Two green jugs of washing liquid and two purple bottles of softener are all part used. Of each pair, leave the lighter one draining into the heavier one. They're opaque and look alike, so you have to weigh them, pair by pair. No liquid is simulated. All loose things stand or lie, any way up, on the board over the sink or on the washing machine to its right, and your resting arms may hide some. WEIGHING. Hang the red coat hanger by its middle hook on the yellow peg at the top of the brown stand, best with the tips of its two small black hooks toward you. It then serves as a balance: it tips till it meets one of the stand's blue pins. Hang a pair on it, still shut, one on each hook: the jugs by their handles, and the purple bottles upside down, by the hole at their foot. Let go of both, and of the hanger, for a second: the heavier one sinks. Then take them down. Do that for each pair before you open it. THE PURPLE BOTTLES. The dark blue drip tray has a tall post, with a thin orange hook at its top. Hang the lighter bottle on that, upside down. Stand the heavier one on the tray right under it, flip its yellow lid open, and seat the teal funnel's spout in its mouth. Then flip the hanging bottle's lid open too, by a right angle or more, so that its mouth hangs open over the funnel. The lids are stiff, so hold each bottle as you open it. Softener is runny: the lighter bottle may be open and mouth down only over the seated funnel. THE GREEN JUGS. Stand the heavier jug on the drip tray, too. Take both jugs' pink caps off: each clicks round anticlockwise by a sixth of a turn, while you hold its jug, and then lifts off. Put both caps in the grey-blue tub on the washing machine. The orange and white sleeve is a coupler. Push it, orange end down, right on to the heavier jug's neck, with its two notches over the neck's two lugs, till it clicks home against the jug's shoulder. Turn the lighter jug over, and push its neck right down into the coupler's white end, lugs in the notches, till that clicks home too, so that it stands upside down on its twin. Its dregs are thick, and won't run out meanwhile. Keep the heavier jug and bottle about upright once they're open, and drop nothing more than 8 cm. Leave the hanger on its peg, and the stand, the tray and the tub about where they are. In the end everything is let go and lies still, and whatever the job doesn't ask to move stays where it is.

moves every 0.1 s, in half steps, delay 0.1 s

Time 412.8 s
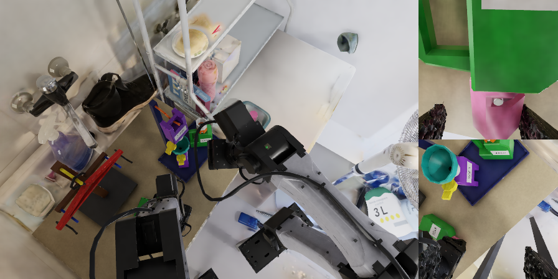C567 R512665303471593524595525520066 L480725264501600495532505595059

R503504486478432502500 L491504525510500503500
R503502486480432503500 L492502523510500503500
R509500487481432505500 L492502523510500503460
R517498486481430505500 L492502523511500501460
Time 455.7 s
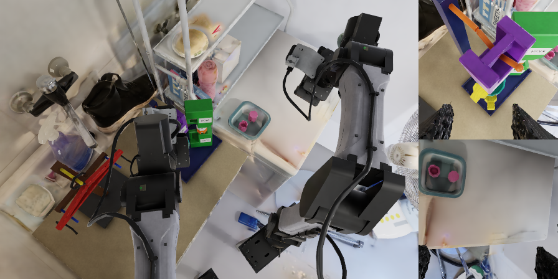C567 R568651351488586550548461579083 L478651304492576565599501510048

L468526466499490502500
L467528464499490502500
L460538460497488501500
L466526470501490503500
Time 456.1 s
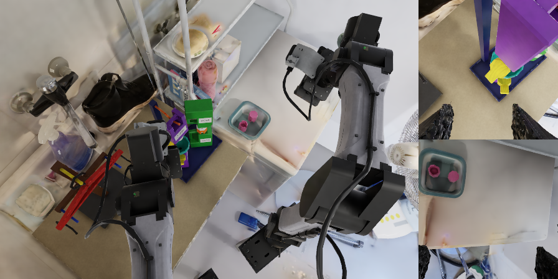C567 R568651351488586550548461579083 L472660298489581557599501517048

L474518477503492504500
L478510481505494503500
L479510479505494503500
L480506482505494503500
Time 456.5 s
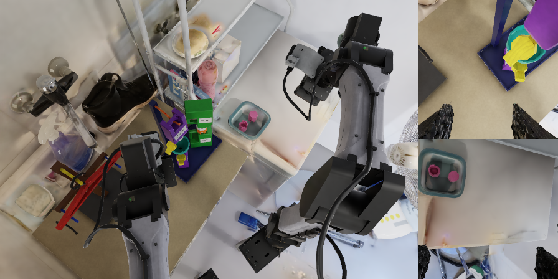C567 R568651351488586550548461579083 L469667294488584552598501522048

L485502485505496503500
L488496489507498504500
L488496489507498504500
L488496489507498504500
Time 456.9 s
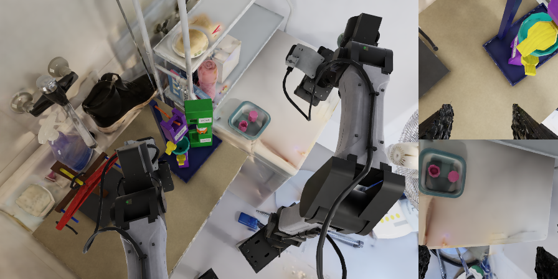C567 R568651351488586550548461579083 L467669292487585550597501524048

L489496491506498506500
L489496491506498506500
L490494492507498504500
L492492493507500504500
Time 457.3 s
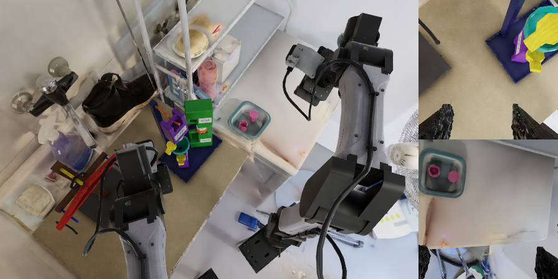C567 R568651351488586550548461579083 L467671291487586549597501525048

L493488496509500505500
L495486497509500505500
L495486497509500505500
L495486497509500505500
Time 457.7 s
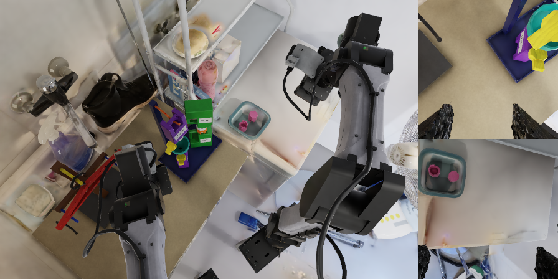C567 R568651351488586550548461579083 L466672290486586549597501526048

L496486500509502505500
L496488503504502505500
L498494504
hold
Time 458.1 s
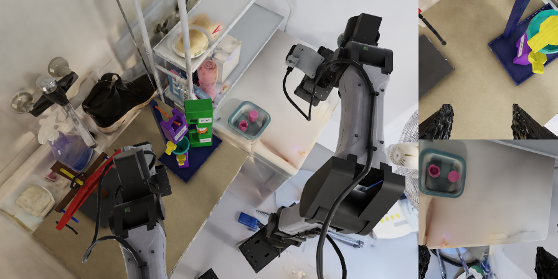C567 R568651351488586550548461579083 L466670290485584552597501526048

hold
hold
hold
hold
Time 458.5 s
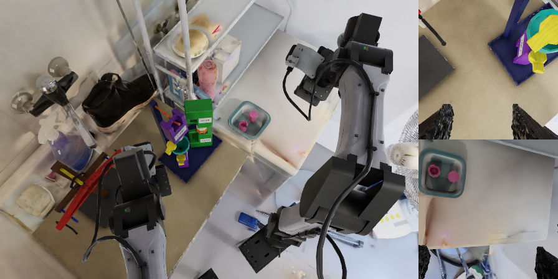C567 R568651351488586550548461579083 L466670290485584552597502525048

hold
hold
hold
hold
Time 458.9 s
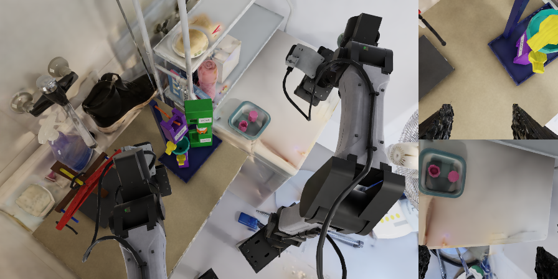C567 R568651351488586550548461579083 L466670290485584552597502525048

hold
hold
hold
hold
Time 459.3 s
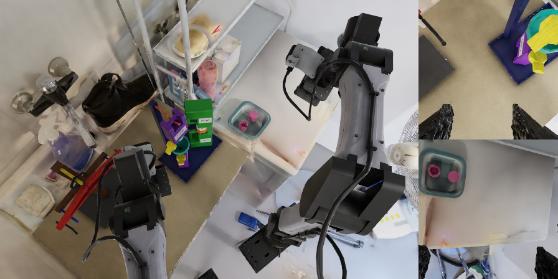C567 R568651351488586550548461579083 L466670290485584552597502525048

done
